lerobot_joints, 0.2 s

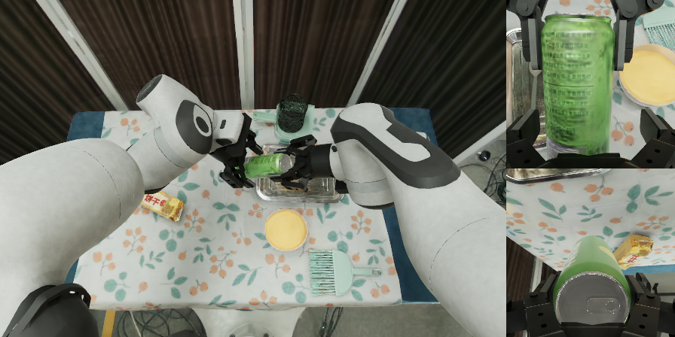R joints 6 14 8 -125 73 128 8, 540 25 198, 5 80 -60, -100 6 -1, 54. L joints 5 12 -12 -125 -47 128 74, 533 79 173, -4 -61 -79, -100 5 1, 85. Camera 221 25 911, 39 7 -92, 17 -98 -1
{"right_j1.pos": 5.9, "right_j2.pos": 14.0, "right_j3.pos": 7.7, "right_j4.pos": -124.7, "right_j5.pos": 72.7, "right_j6.pos": 128.4, "right_j7.pos": 7.6, "right_grip.pos": 64, "left_j1.pos": 5.5, "left_j2.pos": 12.5, "left_j3.pos": -11.9, "left_j4.pos": -125.1, "left_j5.pos": -46.8, "left_j6.pos": 128.4, "left_j7.pos": 74.3, "left_grip.pos": 100}

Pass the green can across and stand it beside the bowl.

{"right_j1.pos": 5.9, "right_j2.pos": 11.7, "right_j3.pos": 6.2, "right_j4.pos": -124.9, "right_j5.pos": 65.7, "right_j6.pos": 127.7, "right_j7.pos": 12.4, "right_grip.pos": 17, "left_j1.pos": 7.2, "left_j2.pos": 8.5, "left_j3.pos": -9.7, "left_j4.pos": -124.7, "left_j5.pos": -42.2, "left_j6.pos": 124.6, "left_j7.pos": 72.2, "left_grip.pos": 100}
